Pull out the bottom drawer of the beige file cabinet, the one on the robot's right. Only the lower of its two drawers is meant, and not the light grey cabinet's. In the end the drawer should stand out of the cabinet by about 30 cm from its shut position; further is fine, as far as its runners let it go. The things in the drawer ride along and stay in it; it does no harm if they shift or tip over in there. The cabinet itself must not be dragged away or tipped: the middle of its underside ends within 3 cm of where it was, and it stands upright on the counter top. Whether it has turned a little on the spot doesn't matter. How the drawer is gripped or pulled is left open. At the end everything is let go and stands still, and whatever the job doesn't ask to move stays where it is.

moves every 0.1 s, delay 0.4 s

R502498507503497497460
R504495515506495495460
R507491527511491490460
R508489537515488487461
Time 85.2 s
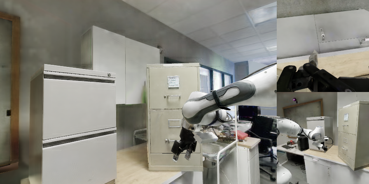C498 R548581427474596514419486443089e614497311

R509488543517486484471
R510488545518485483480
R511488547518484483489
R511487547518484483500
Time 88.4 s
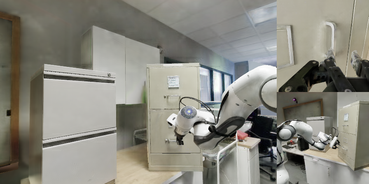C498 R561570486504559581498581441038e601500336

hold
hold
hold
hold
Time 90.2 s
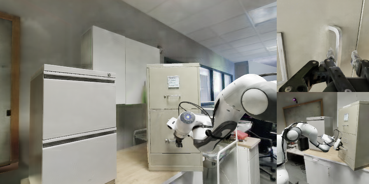C498 R563577498504558582498582442038e597504347

R500501505
R500500503
hold
hold
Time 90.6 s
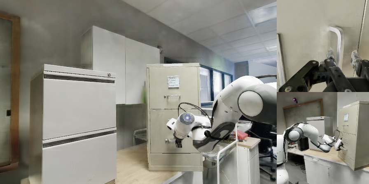C498 R563578500504558582498582442038e597505349

hold
hold
R500500500500501501462
R500500500500501500462
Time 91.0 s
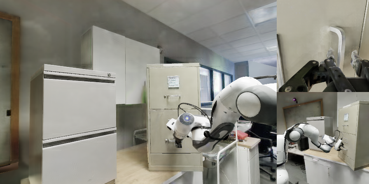C498 R563579501504558582498582443038e596506350

R500500500500500500465
R500500500500500500475
R500501500500500500484
R500501501500500500488
R500500497500500500488
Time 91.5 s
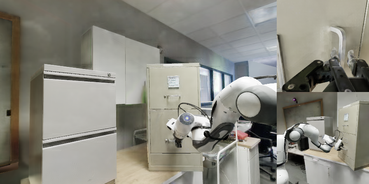C498 R563578501504557582497582443017e596506350

R500500494500500500488
R499501484
R499501475
R498501460
R498501445
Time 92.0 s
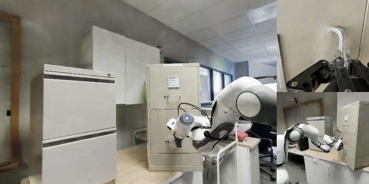C498 R563578501504557582498582443012e597506350

R498501443
R497501433
R497501427
R497501421
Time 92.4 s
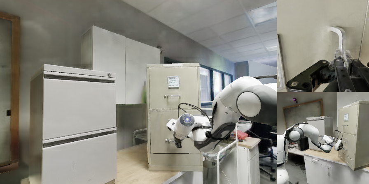C498 R563578500504556583498583444012e597505349

R497501430
R497501428
R497501426
R497501423
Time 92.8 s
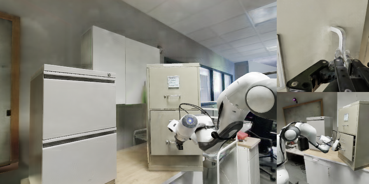C498 R562578489503556583498583444012e599502341

R498501432
R497500430
R497500428
R497500424
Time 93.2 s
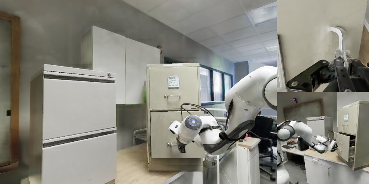C498 R561578477503557582498582444012e603499332

R498500434
R498500431
R498500429
R497500425
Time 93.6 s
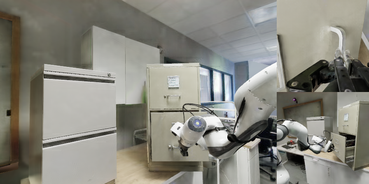C498 R561578466503557582498582443012e606497323

R498500435
R498500432
R498500430
R498500429
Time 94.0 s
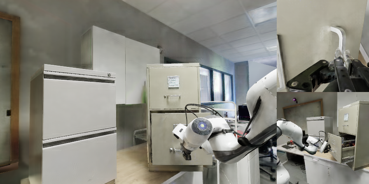C498 R560578454503557582498582443012e610497313

R498500436
R498500440
R498500445
R499500450
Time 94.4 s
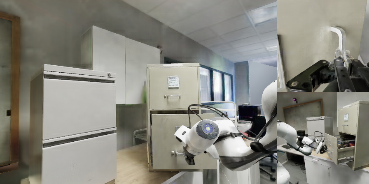C498 R560578442504557582497582443012e615498302

R499500455
R499500459
R499500463
R499500467
